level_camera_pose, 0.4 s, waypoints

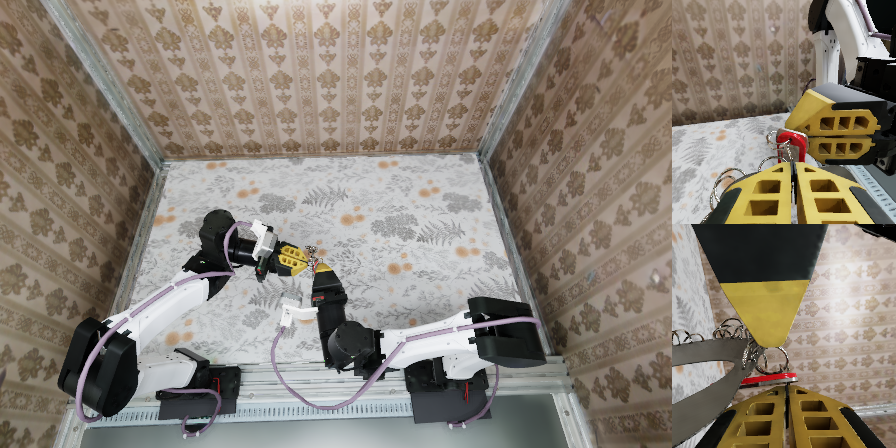R -35 688 321, -19 -4 98, 7 -100 -3, 1. L -78 693 337, 98 3 -20, -20 -1 -98, 2. Camera 973, -1 85 53, 100 1 0
R491672330481496598507400497001 L480673334598503480480499402002

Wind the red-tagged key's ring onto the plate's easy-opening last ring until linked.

R489674330477496597499400496000 L481672335598503481481499402000
